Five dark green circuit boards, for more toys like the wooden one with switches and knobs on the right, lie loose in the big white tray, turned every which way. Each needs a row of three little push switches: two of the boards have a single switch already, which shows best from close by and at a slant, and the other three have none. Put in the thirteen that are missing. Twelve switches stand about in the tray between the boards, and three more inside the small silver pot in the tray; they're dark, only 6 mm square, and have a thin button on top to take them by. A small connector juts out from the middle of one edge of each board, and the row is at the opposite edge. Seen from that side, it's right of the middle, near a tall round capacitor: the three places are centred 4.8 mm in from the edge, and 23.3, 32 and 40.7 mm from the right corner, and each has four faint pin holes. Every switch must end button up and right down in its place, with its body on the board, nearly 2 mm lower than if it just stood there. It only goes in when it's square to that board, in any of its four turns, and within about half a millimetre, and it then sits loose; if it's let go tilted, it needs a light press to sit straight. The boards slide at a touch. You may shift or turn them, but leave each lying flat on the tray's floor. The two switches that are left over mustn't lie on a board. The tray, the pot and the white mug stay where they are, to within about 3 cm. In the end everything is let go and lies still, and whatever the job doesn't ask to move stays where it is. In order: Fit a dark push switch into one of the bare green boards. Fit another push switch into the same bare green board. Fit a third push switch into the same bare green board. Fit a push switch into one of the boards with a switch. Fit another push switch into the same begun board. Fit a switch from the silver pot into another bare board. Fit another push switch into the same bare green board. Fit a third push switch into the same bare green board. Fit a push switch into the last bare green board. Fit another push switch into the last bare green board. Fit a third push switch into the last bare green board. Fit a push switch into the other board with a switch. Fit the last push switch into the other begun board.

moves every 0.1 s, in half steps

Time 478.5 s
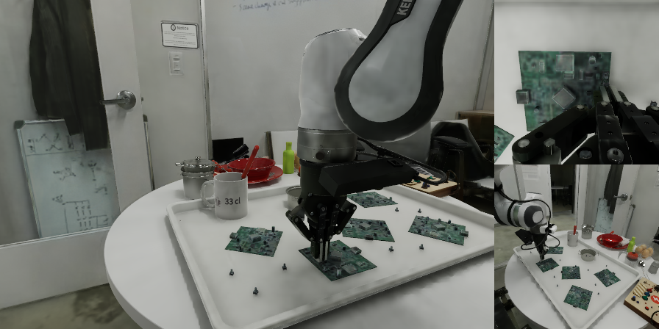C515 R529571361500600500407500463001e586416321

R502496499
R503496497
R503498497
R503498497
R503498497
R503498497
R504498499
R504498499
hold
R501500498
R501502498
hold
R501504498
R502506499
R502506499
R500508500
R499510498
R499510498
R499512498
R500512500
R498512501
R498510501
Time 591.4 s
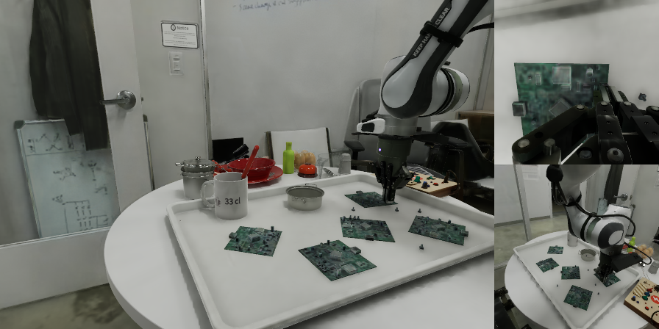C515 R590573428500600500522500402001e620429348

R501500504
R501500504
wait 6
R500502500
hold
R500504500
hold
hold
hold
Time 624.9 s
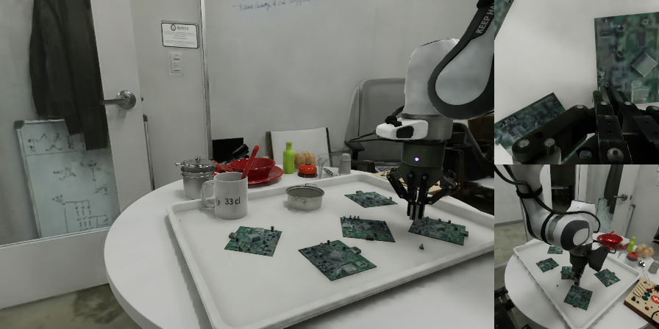C515 R589570395501600499572499430002e621415334

R495514497
R496508499
R496504501
R497500503
R497500503
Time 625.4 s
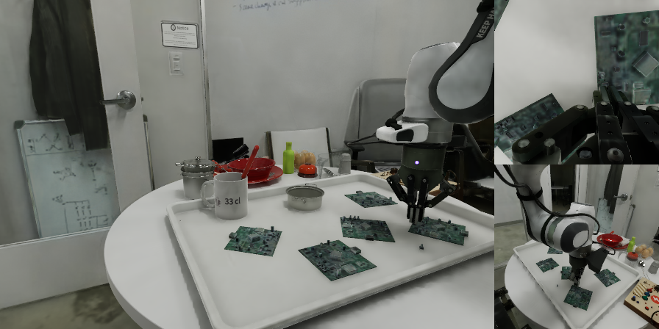C515 R588571395500600500572500430002e621415335

hold
hold
hold
hold
hold
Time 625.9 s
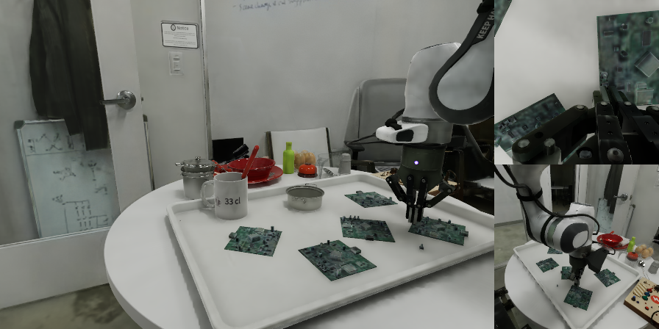C515 R588572395500600500572500430002e621416335

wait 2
R500502500
hold
R501504502
R501506502
R499506502
R499506502
R499506502
R499504502
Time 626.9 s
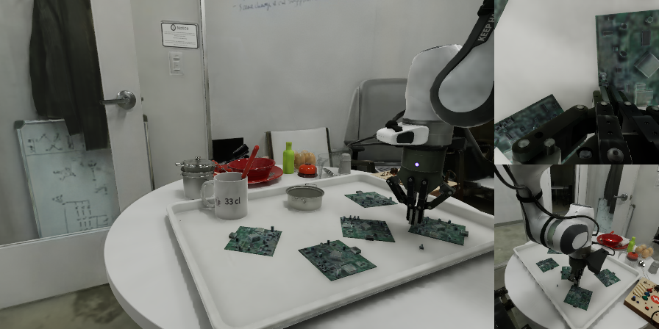C515 R588572395500600500572500430002e621416336

R499502504
R499502504
R499502504
R499502504
R499500504
R497500505
R499500504
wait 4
R500500500
R500502500
hold
R499504498
R500504500
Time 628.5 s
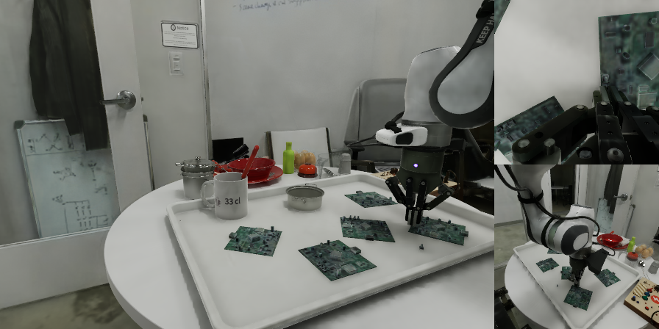C515 R588573395500600500572501430002e621417337

R500504500
hold
hold
hold
hold
R503480495500500500516
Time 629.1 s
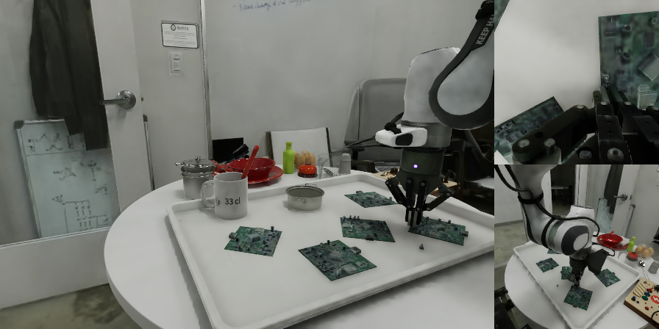C515 R588573395500600500572500430002e621417337

R503458491500500500516
R505444488500500500514
R506432486498500499505
R505440469498504499500
R503454455497506497500
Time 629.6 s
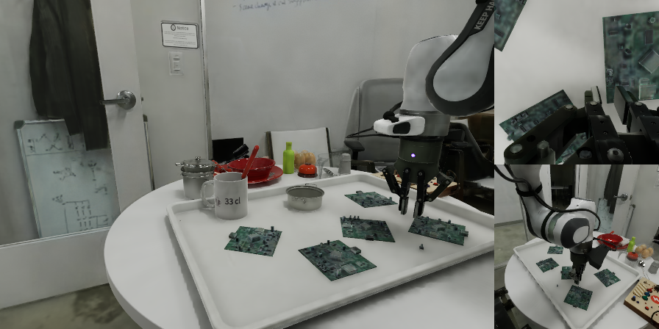C515 R586568396499600501570502429017e621414333

R493468427497512497500
R482476405495518497500
R479478410498518499500
R476482411500518500500
R478486419502518499500
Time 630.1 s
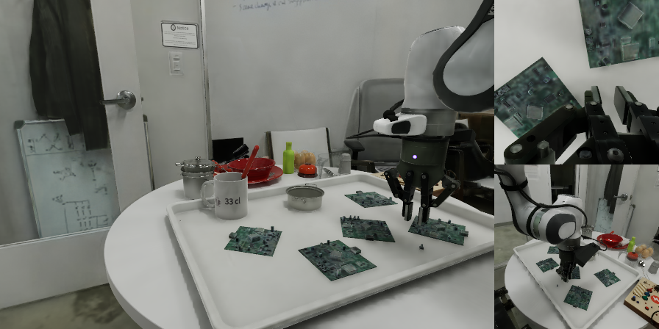C515 R582567384500600499564499423017e618410328

R481488424502518499500
R489488441502514499500
R494488454502510499500
R499490461502508501500
R502490470502506501500
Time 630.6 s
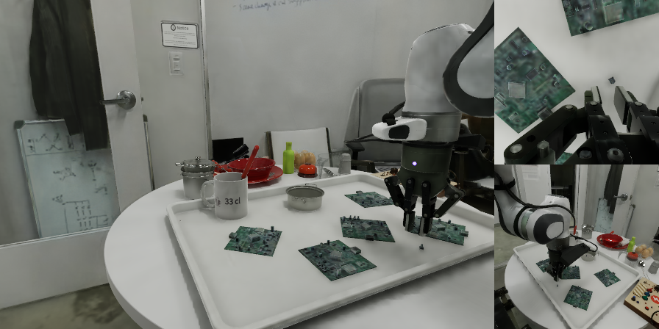C515 R578567375500600499559499419017e616409325

R506496477
R508500485
R509504489
R508510491
R505514490
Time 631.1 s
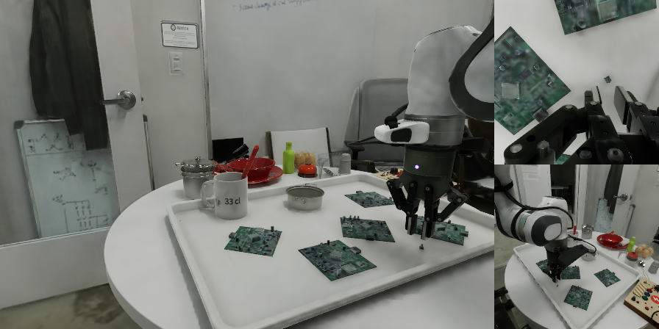C515 R578569374500600499558499418017e615409326

R503518491
R502516491
R502510491
R500506494
hold
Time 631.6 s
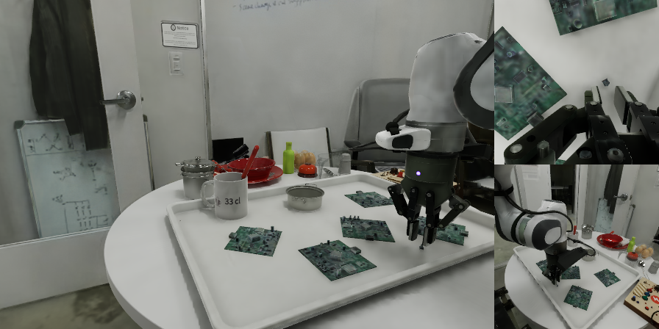C515 R579571374500600499558499418017e614410327

hold
hold
hold
R501498496
R501498496
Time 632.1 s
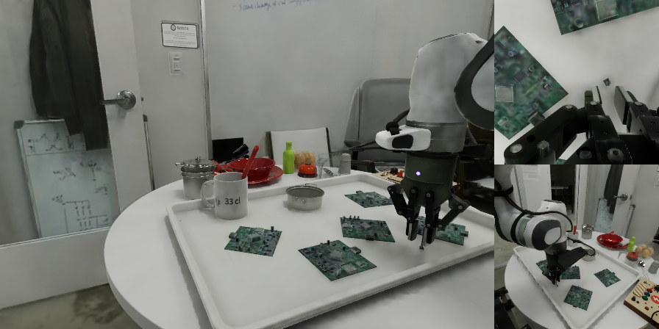C515 R578571374500600500558500418017e614410328

R501498496
R501498498
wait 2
R501502504
R502508506
R502512501
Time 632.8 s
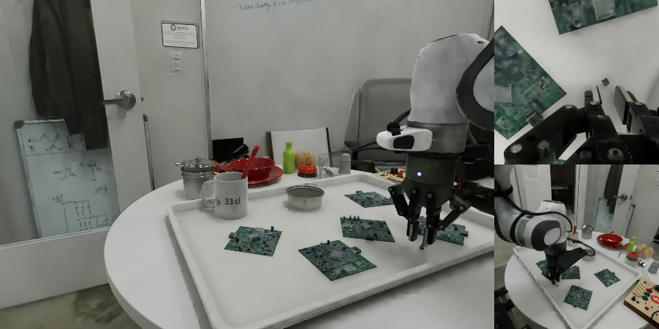C515 R579571373500600500558500418017e614411328

R503516497
R501516496
R499514496
R498510499
R498508501
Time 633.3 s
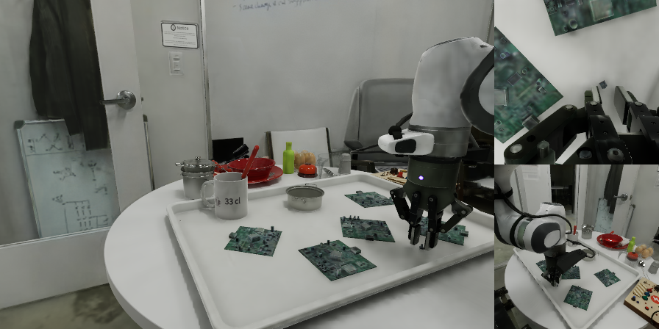C515 R579573373500600500558500418017e614411329

R498506501
R499506502
R499504502
R499504502
R499502502
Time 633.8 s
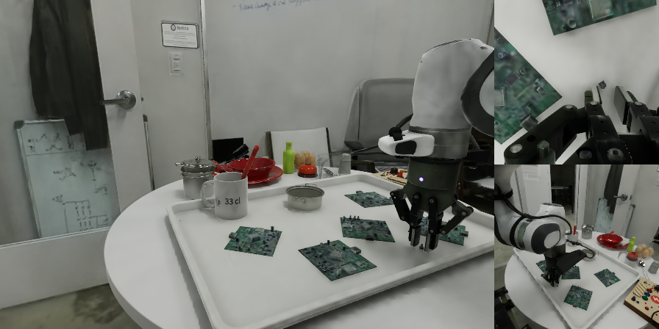C515 R579573372500600500558500418017e613412329

R497502505
R497500505
R499500504
hold
hold
hold
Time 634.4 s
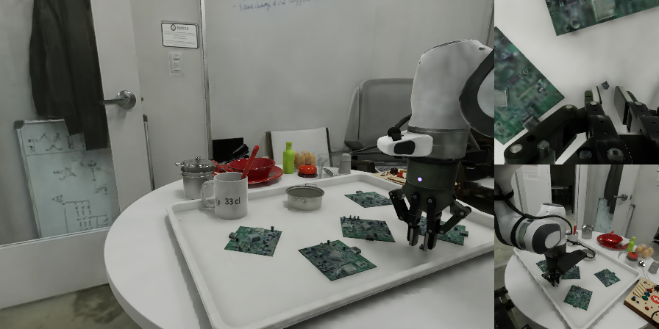C515 R579573373499600500558500418017e613412329

R500500500499500498483
R500500500499500498483
R502500499499500498486
R501500498
hold
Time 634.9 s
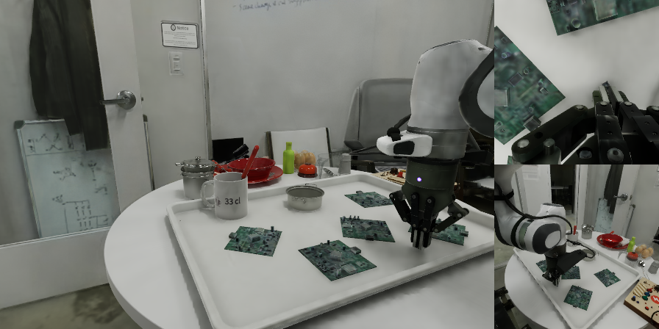C515 R579573373500600500558500418002e613412329

hold
R503478497
R505458494
R504442493
R508430493
R518440503502502499499
R524456510502508499499
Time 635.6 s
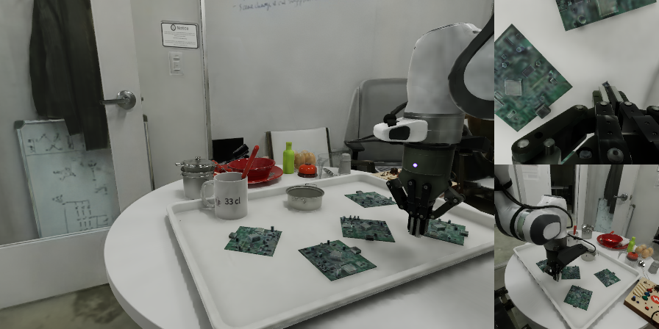C515 R577567375500600500555500417002e615409325

R533472534499518498499
R538482556499526498499
R532486559500526500499
R529494569498528501499
R522504566498526501499
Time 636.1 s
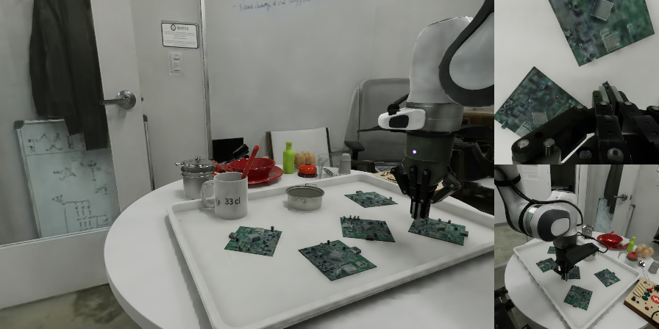C515 R583564384501600502543501410002e617408324

R518512561496524501499
R512514547497520503499
R507514538497514503499
R505514532497510503499
R504508522496508501499
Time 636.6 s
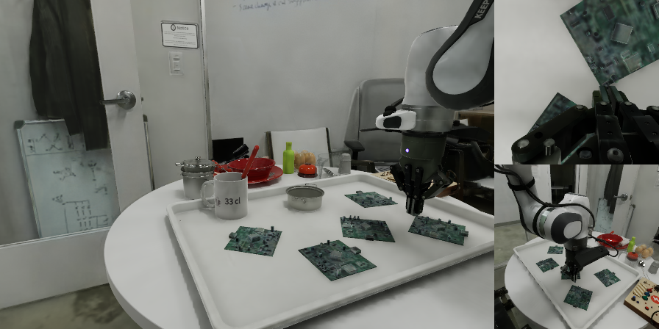C515 R586565393501600502535501406002e618411329

R504514513496506501499
R502516506
R501520502
R498522501
R499522502
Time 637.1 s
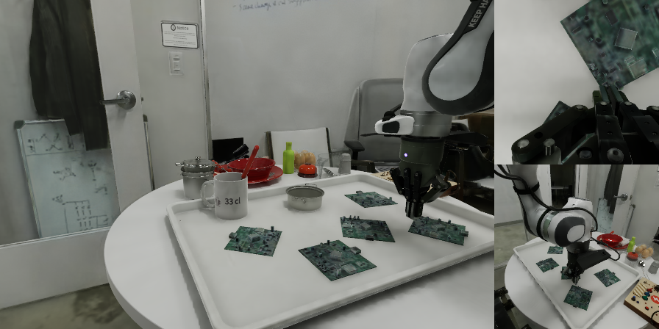C515 R586568393501600500533499406002e618413332

R497522503
R497518505
R495512506
R494506508
R494502508
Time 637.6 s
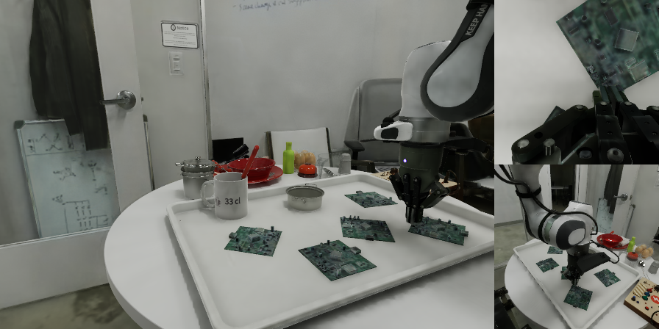C515 R587571393501600498533498406002e617415334

R496500507
R495500506
R497500505
hold
hold
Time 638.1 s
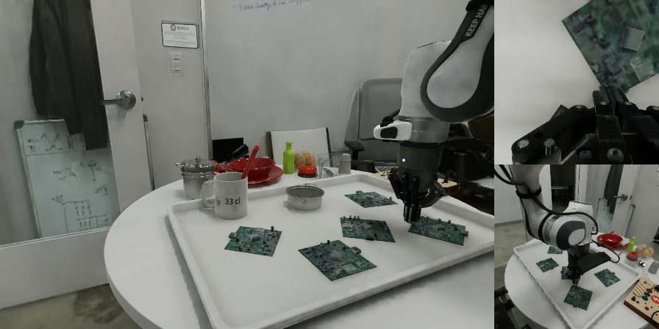C515 R586571394500600500533500405002e617415334

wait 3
R501502498
R500502500
R500504500
R500504500
R501504502
R501506502
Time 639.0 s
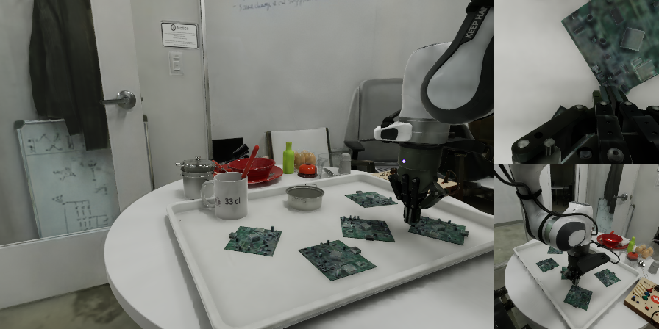C515 R586572394500600500532500405002e617415335

R501506502
R499506502
R499506502
R499504502
R497504503
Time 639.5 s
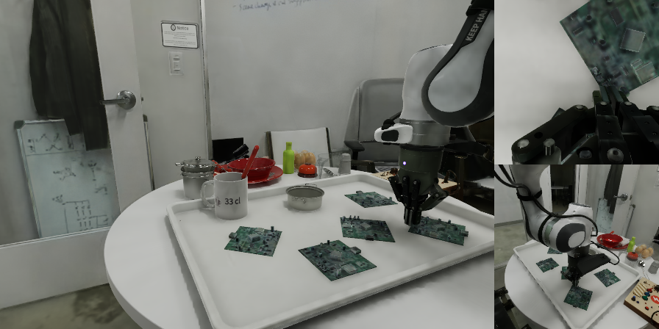C515 R586572394500600500533500405002e617416335

R497502505
R497500505
R499500504
hold
hold
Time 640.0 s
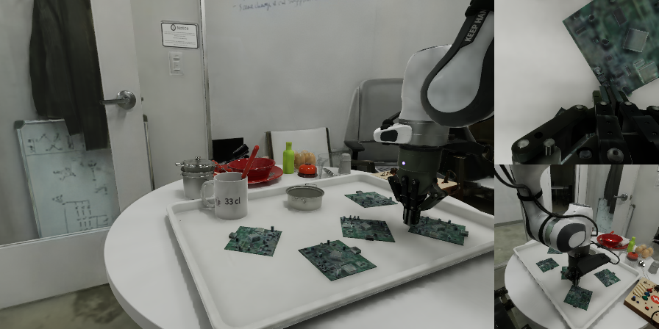C515 R586573394500600500533500406002e617416335

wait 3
R499500498
R500502500
R500504500
R500504500
R500504500
hold
hold
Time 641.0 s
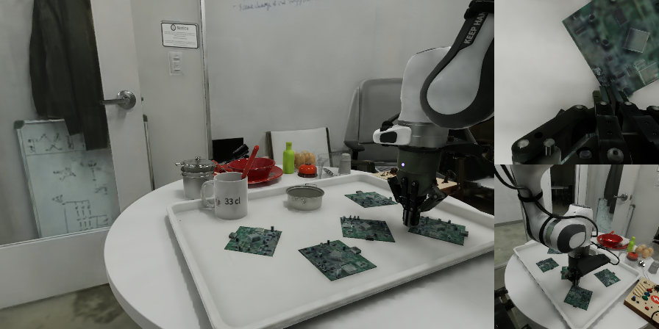C515 R586573394500600500533500406002e617416336

hold
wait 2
R501480496500500500514
R502460493500500500511
R503444491500500500509
R506432486
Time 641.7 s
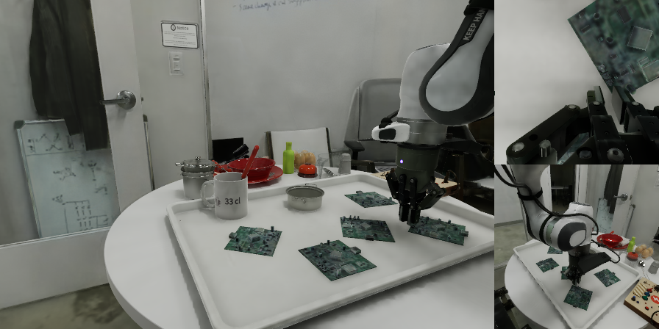C515 R585571396500600501533501405013e617415335

R497422482
R485418479
R489434478
R498454478
R510472476
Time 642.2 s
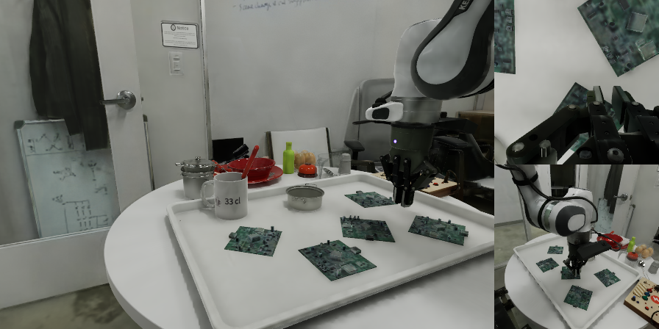C515 R581561396500600502531502405013e617410328

R513484475
R514488477496496499500
R512488478
R509486483
R507488488
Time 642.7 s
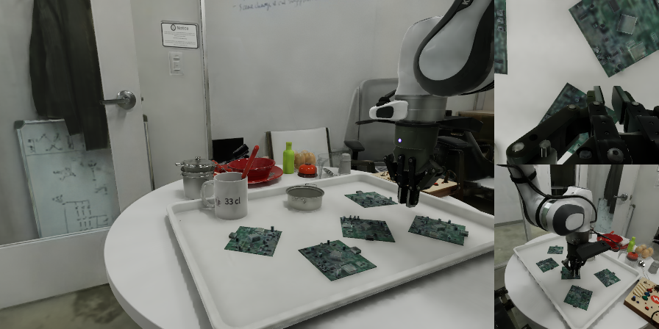C515 R583561394500600500533500405013e617409326

R502490493
R501496498
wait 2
R499504502
R499504502
R499504502
R499504502
R499504502
R499504502
R499504502
R499504502
R499504502
R499504502
R497504503
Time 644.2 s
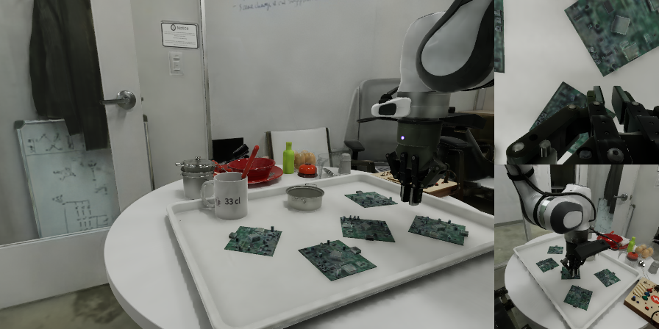C515 R583559393501600500533500406013e618408325

R497502505
R497502505
R498500507
R499500504
hold
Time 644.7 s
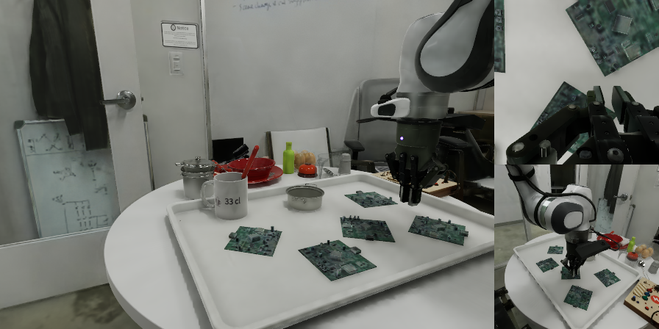C515 R583560393500600500533500406013e618409325

hold
hold
hold
hold
hold
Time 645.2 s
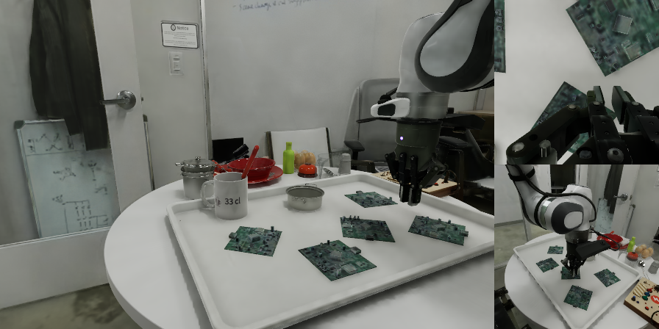C515 R583560393500600500533500406013e618409325

done
